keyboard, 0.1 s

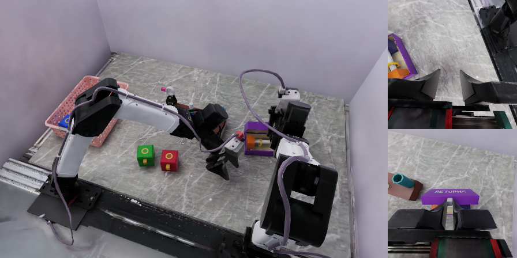R 266 672 554, 6 47 88, 100 0 -7, 14. L 119 735 414, 69 51 -51, -58 -1 -81, 56. Camera 799, 0 78 62, 100 1 0

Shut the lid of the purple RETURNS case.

R> a1 f6 s8 k1 x3
